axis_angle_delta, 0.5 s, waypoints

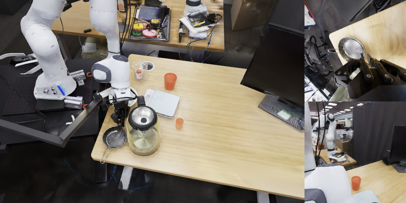R 306 -284 38, -11 -45 -88, 56 70 -43, 19. Camera 382 -863 974, 8 60 -79, 99 -13 1

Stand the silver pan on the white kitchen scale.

position: 0.1 -0.8 -1.4; rotation: -0.89 0.24 0.38 2.0; gripper: 2.0
